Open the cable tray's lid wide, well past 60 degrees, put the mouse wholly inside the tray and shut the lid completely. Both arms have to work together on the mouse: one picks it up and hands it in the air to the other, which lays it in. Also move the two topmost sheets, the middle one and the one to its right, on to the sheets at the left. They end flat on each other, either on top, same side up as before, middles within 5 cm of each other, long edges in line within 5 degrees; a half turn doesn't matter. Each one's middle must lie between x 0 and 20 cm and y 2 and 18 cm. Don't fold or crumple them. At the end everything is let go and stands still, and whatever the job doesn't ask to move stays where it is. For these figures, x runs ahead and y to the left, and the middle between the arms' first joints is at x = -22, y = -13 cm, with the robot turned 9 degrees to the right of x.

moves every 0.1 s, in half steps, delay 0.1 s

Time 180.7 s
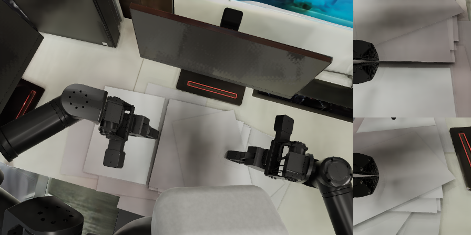C578 R535770279445583515579556478000e603704201 L479770293537593492409538519000e391681261

R497478503 L500482502
R519450495503500503531 L507450488500500500531
R542416487503500503531 L514414474500500500531
R561402487504500499540 L517394469502502500540
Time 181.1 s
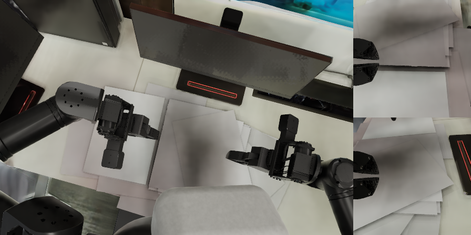C578 R539761278444582515579558478021e608699199 L481760291537593491409538519021e388677260

R556400484502500500540 L515396467502502500540
R553402483502500500540 L515396469502502500540
R554402484502500500540 L515396469502500500540
R532442490502500500536 L510438483504500499536
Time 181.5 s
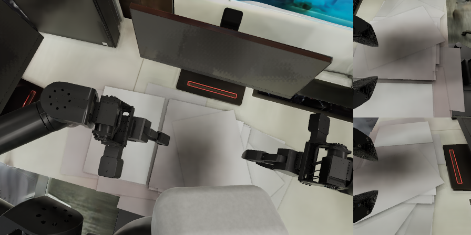C578 R550741274444582515579558478069e618689195 L483739284537593491409538519069e384670260

R510480500502500500524 L503480495504502499524
R493496498500500502512 L500500498500500500512
R494496500
R494496500
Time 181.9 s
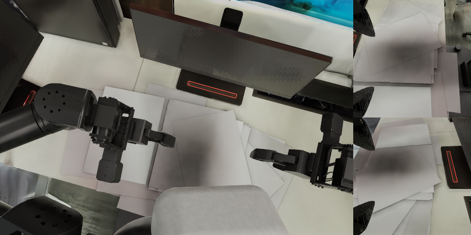C578 R553740274445582516579557478093e621684194 L484737284537593493410538520092e383668260

R494494501
R494494501
R496496501
hold
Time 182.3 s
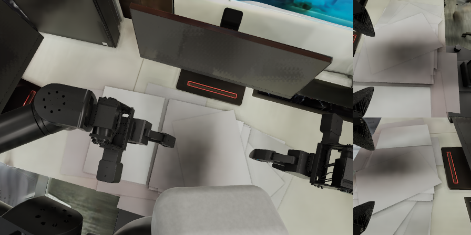C578 R552739274445582516579557478093e621684193 L484737283537593492410538520092e383668260

hold
hold
hold
hold
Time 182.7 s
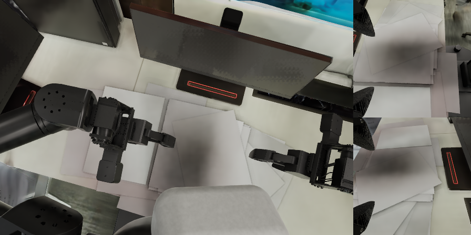C578 R552739274445582516579558478093e621684193 L484737283537593492410538520092e383668260

hold
hold
hold
hold
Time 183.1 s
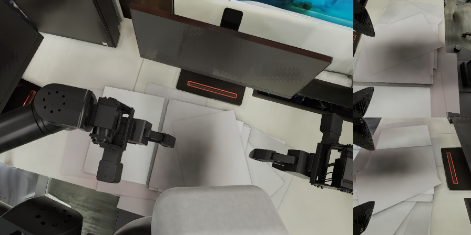C578 R552739274445582516579558478093e621684193 L484737283537593492410538520092e383668260

hold
hold
hold
hold
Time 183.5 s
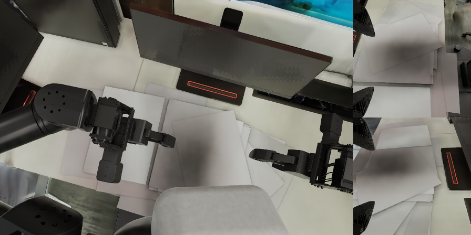C578 R552739274445582516579558478093e621684193 L484737283537592492410538520092e383668260

done
